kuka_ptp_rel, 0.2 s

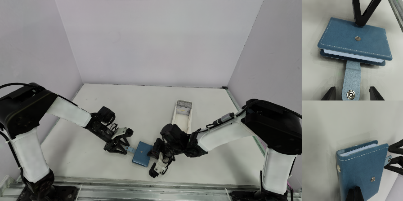R joints 64 110 50 14 -8 -99, 180 17 30, 18 68 -71, 17 69 71, 0. L joints -30 103 42 -10 46 54, 210 138 26, -18 -73 -66, -98 12 13, 43. Camera -183 19 664, 76 0 -65, 2 -100 2

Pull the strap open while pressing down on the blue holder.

L: PTP_REL {A1 -0.09, A2 0.24, A3 -0.56, A4 1.93, A5 1.01, A6 -9.27}
L: GRIP(44.3)
